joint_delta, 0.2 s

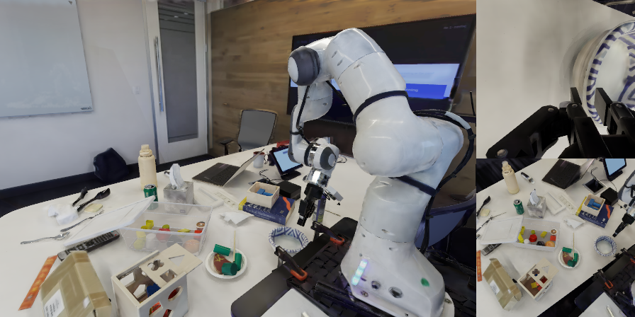R joints -15 45 -26 -126 55 125 -93, 321 -210 87, -6 55 -83, -8 83 55, 22. Camera -98 560 650, 68 -65 -33, -68 -73 3

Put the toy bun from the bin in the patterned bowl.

R502495500496500501501499
